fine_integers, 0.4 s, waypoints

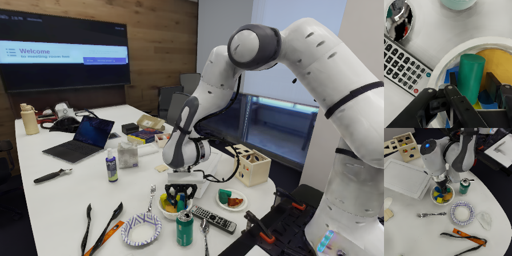R 504 148 57, -11 13 -98, 58 81 4, 42. Camera -35 572 662, 70 -62 -34, -66 -75 2
50431,14757,5725,-9048,-28492,-1376,4208

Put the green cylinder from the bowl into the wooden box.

50459,14819,5604,-9034,-28486,-1384,4177
